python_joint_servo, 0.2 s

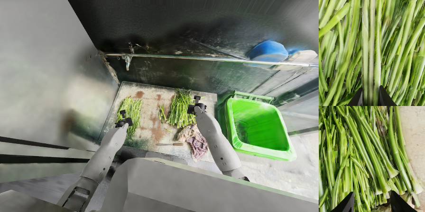R joints -5 -16 30 92 -63 -52 -53, 528 -100 158, 39 0 -92, 0 -100 0, 40. L joints -25 21 1 -93 51 34 -31, 355 407 47, 41 19 -89, 47 -88 2, 18. Torso joints -108. Base. Head 13 66. Camera 140 75 943, 42 10 -90, 22 -97 0
right.servo_j([-0.084, -0.284, 0.528, 1.607, -1.101, -0.907, -0.918])
right.gripper.move(0.040)
left.servo_j([-0.438, 0.359, 0.019, -1.618, 0.895, 0.588, -0.533])
left.gripper.move(0.018)
torso.move(-0.108)
base.move(0.000, 0.000, 0.000)
head.move(0.227, 1.157)

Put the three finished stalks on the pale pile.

right.servo_j([-0.091, -0.243, 0.556, 1.572, -1.086, -0.887, -0.932])
right.gripper.move(0.037)
left.servo_j([-0.439, 0.371, 0.002, -1.624, 0.908, 0.571, -0.553])
left.gripper.move(0.012)
